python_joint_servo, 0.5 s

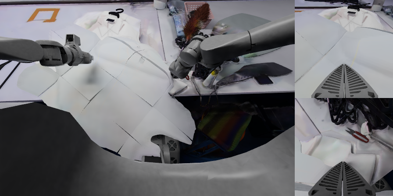R joints 17 -46 -125 -120 156 36 -48, 390 -136 65, 41 2 -91, -56 -78 -27, 0. L joints -43 74 155 -111 -105 -4 28, 476 379 135, 71 2 -70, 2 -100 0, 0. Base. Head 0 60. Camera -110 26 653, 50 1 -87, 0 -100 -1
right.servo_j([0.302, -0.802, -2.188, -2.092, 2.731, 0.633, -0.845])
right.gripper.move(0.000)
left.servo_j([-0.745, 1.287, 2.706, -1.931, -1.837, -0.074, 0.486])
left.gripper.move(0.000)
base.move(0.000, 0.000, 0.000)
head.move(0.000, 1.043)

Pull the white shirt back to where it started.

right.servo_j([0.328, -0.798, -2.210, -2.104, 2.742, 0.651, -0.839])
left.servo_j([-0.737, 1.282, 2.705, -1.930, -1.837, -0.077, 0.482])
head.move(0.000, 1.041)
